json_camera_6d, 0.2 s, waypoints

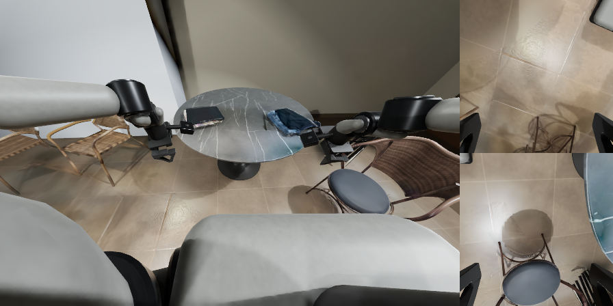R 336 -3 487, -1 49 87, -6 -87 49, 89. L -231 -11 484, -6 57 82, 36 78 -51, 89. Base. Camera 620, 0 -69 -72
{"right": {"position": [0.336, -0.003, 0.487], "rotation": [-0.998, 0.048, -0.033, -0.058, -0.869, 0.492], "gripper": 0.089}, "left": {"position": [-0.231, -0.011, 0.484], "rotation": [0.932, -0.263, 0.250, 0.358, 0.779, -0.514], "gripper": 0.089}, "base": [0.000, 0.000, 0.000]}

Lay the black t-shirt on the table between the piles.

{"right": {"position": [0.336, -0.003, 0.487], "rotation": [-0.998, 0.048, -0.033, -0.058, -0.869, 0.492], "gripper": 0.089}, "left": {"position": [-0.231, -0.011, 0.484], "rotation": [0.932, -0.262, 0.250, 0.357, 0.781, -0.513], "gripper": 0.089}, "base": [0.010, -0.001, 0.000]}
